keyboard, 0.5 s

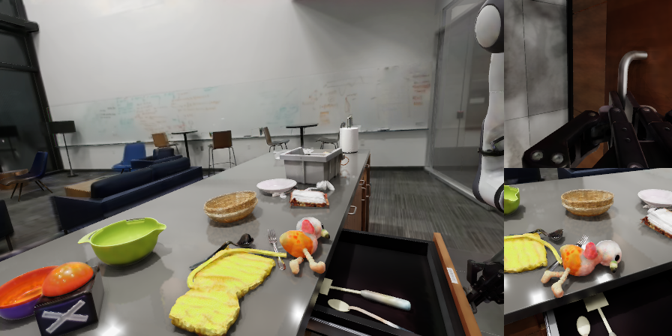R 526 504 538, -58 81 11, -73 -57 38, 9. Camera 404, -2 21 98, 100 8 0

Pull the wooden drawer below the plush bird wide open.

> w1 z20
